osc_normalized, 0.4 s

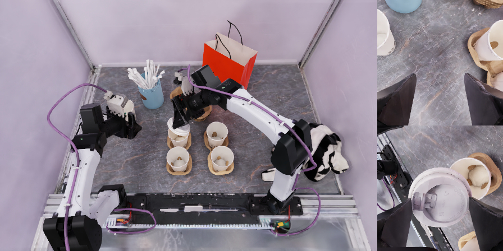R 266 61 217, 3 75 -66, 69 -50 -53, 77. L 267 250 187, 71 -44 -55, -42 -89 16, 63. Camera -172 4 953, 49 3 -87, 1 -100 -3

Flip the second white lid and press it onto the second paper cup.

[-0.012, 0.029, -0.011, -0.327, -0.259, 0.038, -0.72, 0.081, 0.275, -0.047, 0.076, 0.347, 0.252, -0.44]
